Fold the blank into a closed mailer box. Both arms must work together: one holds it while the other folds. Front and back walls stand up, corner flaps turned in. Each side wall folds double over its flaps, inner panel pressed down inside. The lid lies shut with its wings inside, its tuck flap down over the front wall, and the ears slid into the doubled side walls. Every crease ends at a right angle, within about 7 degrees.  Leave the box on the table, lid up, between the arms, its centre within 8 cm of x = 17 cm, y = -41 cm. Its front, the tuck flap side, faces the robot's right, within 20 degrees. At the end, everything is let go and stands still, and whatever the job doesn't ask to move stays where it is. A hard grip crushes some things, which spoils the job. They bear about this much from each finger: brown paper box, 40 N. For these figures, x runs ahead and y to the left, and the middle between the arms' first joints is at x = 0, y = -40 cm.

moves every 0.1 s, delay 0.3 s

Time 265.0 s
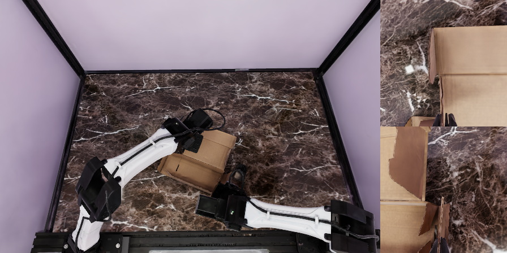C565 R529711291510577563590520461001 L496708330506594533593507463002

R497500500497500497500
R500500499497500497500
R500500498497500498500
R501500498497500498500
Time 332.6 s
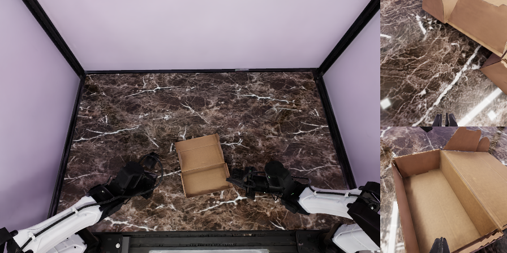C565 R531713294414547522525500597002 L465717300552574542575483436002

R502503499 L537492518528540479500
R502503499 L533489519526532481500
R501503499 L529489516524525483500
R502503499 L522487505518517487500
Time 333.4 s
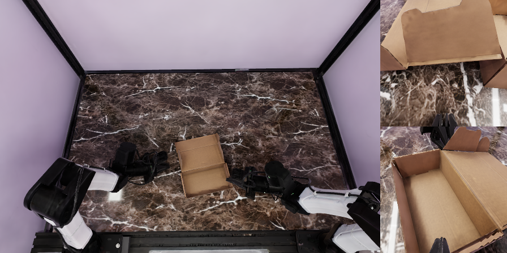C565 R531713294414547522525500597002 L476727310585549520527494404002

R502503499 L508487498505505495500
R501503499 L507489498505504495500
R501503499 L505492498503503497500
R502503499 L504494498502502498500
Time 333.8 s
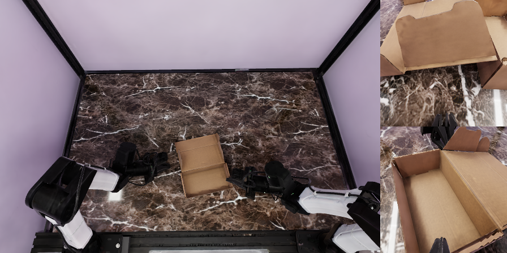C565 R531713294414547522525500597002 L477726310586547520524496403002

R502503499 L502497498
R502503499 L501499498
R502503499
R502503499
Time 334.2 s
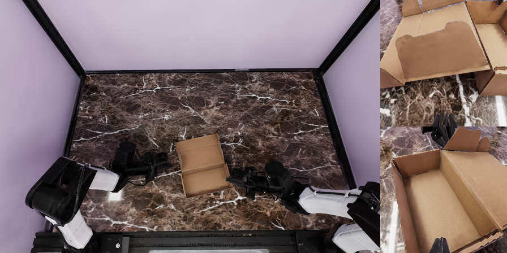C565 R531713294414547522525500597002 L478724309588544518521498402002

R502503499
R501503499 L506500501501499497500
R501503499 L513499502501499494500
R502503499 L520500504502499492500
R502503499 L521504503499499491500
R502503499504500499500 L523502511499498489500
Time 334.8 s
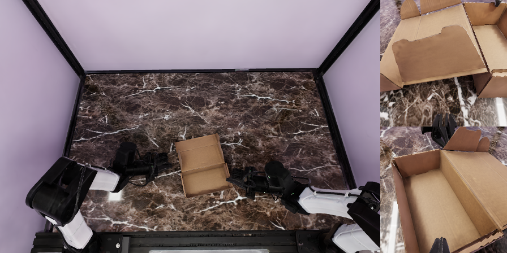C565 R531713294414547522525500597002 L480723310589541519520501402002

R501503499508500499500 L526496520500497487500
R501503499513499499500 L521487527502497485500
R501503499516499499500 L515480528503497484500
R501503500517498498500 L507475523502498486500
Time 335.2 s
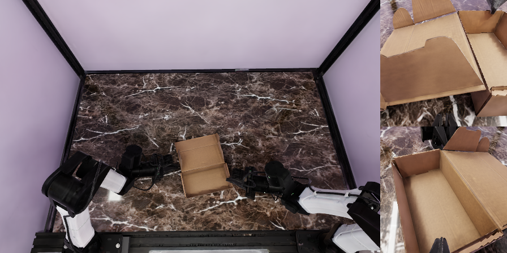C565 R531713294415546523525498597002 L486726310592535517519499402002

R501503500518498498500 L503474520501498488500
R501503502519499497500 L502470514501501489500
R501503502520499497500 L501467509501504490500
R501504502520499497500 L502467502501508491500
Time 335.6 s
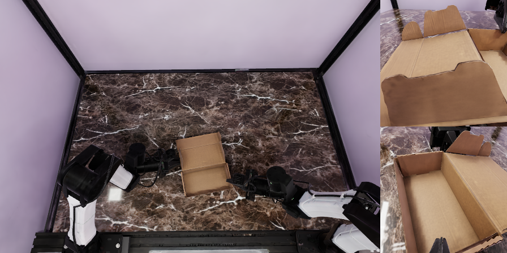C565 R531713293414542528524486596002 L491721314596523518519499402002

R501504503520499496500 L504464499501512492500
R501505503519499496500 L507461494502515493500
R502505503519499496505 L508463489501516495500
R502506502514499496505 L508469483499516497500
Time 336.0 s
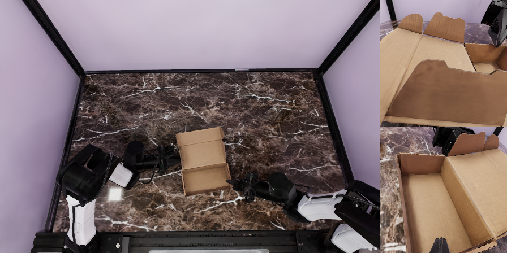C565 R531712293413536534524470592002 L492716314598516512513498401002

R502506503509500496500 L507477478498515499500
R502507503505500495500 L509483475498511502500
R502507503503500496500 L511486473498509503500
R502507503502501496500 L510488475498504505500
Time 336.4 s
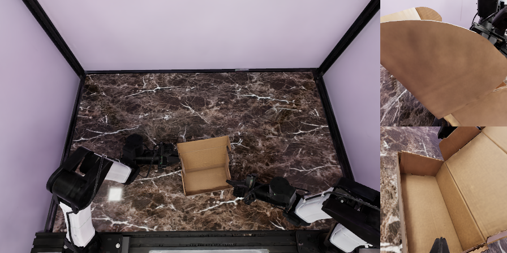C565 R531712292413531538523457587002 L494705311599511498498500400002

R502507503501501496500 L507491478498500507500
R502507503501501496500 L504498481497495507500
R502507503501501496500 L504503484496492506500
R502507503501501496500 L502508492496492505500
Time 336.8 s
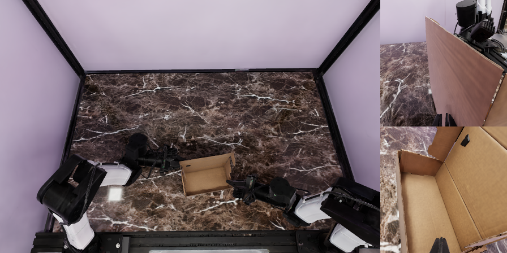C565 R531712292413531538522456587002 L498699303599512489488502401002

R502507503501501496500 L500509499496492504500
R502507503501501496500 L498505506497493503500
R502507503501501496500 L498503507497493502500
R503507503501501497500 L498502506497494502500
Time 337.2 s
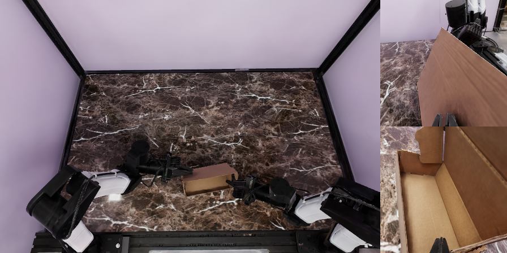C565 R531712292413531538522455587002 L499699297598515490489501401002

R502507503500501497500 L498502506497495502500
R502507503500501497500 L498501505498496501500
R502507503500501496500 L499500504499497501500
R502507503500501496500 L499501502
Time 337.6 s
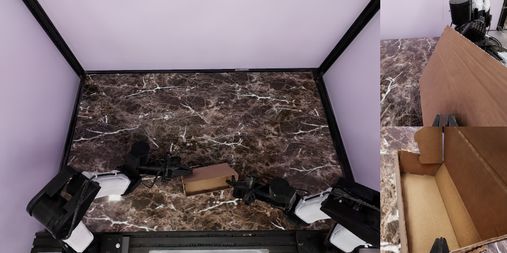C565 R531712292413531538522455587002 L499700298598517493493499400002

R502507503500501496500
R502507503500501496500
R502507503500501496500
R503507503500501496500
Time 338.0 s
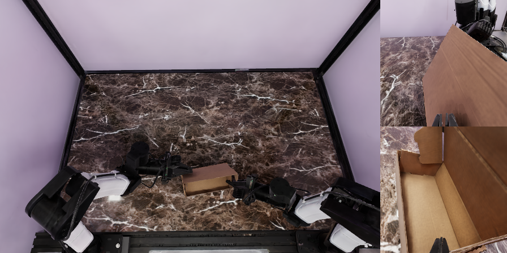C565 R531712292413531538522455587002 L499699299598517496496499400002

R502507503500501496500
R502507503500501496500
R501501500500501496500
R500495497500501496500
R506492493500501496500
R512489491
R522487487502501497500
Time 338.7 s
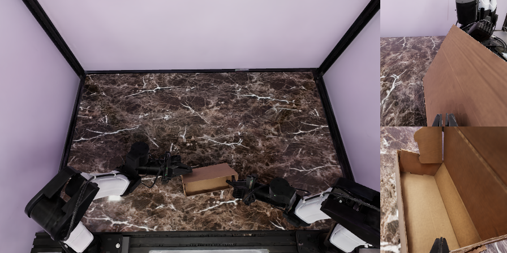C565 R531712292414532539522455587002 L499700299598517496496499400002

R529484485504502495500
R522480478506505483500
R510471475510507474500
R499463474514509466500 L502501497500500502500
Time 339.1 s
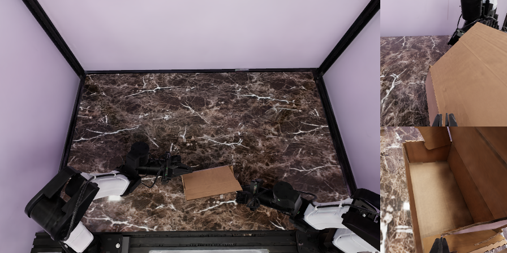C565 R538714285417543536517459590002 L499700298598517496496498400002

R499464479515513461500 L503501495500500504500
R498473494513518462500 L504503490500498508500
R495476504512519468500 L506504486502496512500
R486474512512519475500 L506509483502494516500
